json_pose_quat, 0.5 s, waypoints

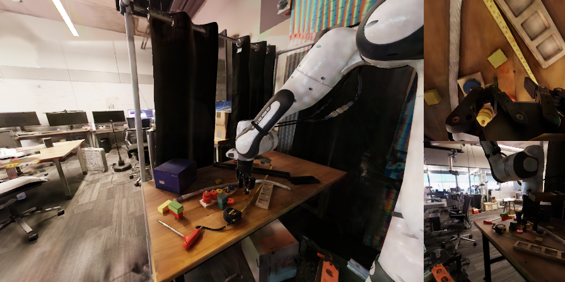R 487 -65 46, 0 0 -100, -91 41 0, 50. Camera 135 471 457, 71 -66 -24, -69 -72 -3
{"arm": {"position": [0.487, -0.065, 0.046], "rotation": [0.001, 0.542, -0.840, -0.001], "gripper": 0.050}}

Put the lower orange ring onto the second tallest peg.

{"arm": {"position": [0.511, 0.009, 0.040], "rotation": [0.000, 0.652, -0.758, -0.002], "gripper": 0.049}}
